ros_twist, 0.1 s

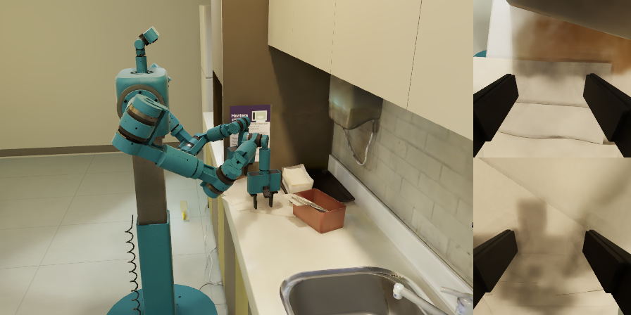R 484 -74 30, -1 2 -100, -99 -16 0, 64. L 427 261 47, -6 22 -97, 97 26 0, 61. Camera 125 -1769 884, 13 93 -34, 99 -14 0

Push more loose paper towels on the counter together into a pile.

right_twist: {linear: {x: 0.010, y: -0.005, z: -0.004}, angular: {x: 0.00, y: 0.00, z: 0.00}}
right_gripper: {position: 0.064}
left_twist: {linear: {x: 0.008, y: 0.013, z: -0.027}, angular: {x: 0.00, y: 0.00, z: 0.00}}
left_gripper: {position: 0.061}
